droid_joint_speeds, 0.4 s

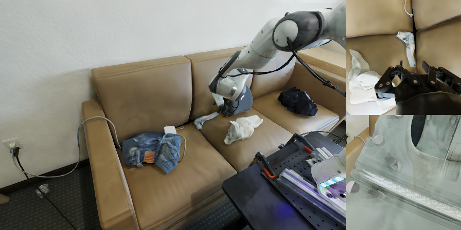R joints -1 68 -2 -94 49 178 48, 650 -100 141, 29 0 -96, 94 -16 29, 69. Camera 43 607 835, 64 -38 -67, -46 -89 6

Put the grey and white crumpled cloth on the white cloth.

[0.03, 0.11, -0.04, 0.14, -0.02, -0.04, 0.06, 0.23]
